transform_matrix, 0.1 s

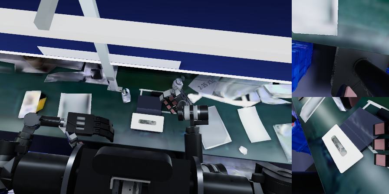R 455 -102 147, 63 67 -39, -21 -33 -92, 75, tips -29 89 163, -12 167 192, -15 193 169, -13 211 140. L 187 295 162, -79 -47 -39, -60 48 64, 117, tips -32 -93 162, 55 -217 211, 50 -243 185, 42 -260 153. Camera 22 -24 1405, 34 2 -94, 11 -99 2
right matrix: 0.747 -0.211 0.631 0.455 -0.662 -0.329 0.674 -0.102 0.066 -0.920 -0.385 0.147; gripper: 0.075; thumb: -0.029 0.089 0.163; index: -0.012 0.167 0.192; middle: -0.015 0.193 0.169; ring: -0.013 0.211 0.140
left matrix: 0.112 -0.600 -0.792 0.187 -0.741 0.481 -0.469 0.295 0.662 0.639 -0.391 0.162; gripper: 0.117; thumb: -0.032 -0.093 0.162; index: 0.055 -0.217 0.211; middle: 0.050 -0.243 0.185; ring: 0.042 -0.260 0.153

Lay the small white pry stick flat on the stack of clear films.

right matrix: 0.581 -0.207 0.787 0.478 -0.810 -0.244 0.533 -0.111 0.082 -0.947 -0.309 0.142; thumb: -0.029 0.089 0.164; index: -0.012 0.167 0.191; middle: -0.016 0.192 0.169; ring: -0.014 0.210 0.139
left index: 0.056 -0.217 0.211; ring: 0.041 -0.260 0.153
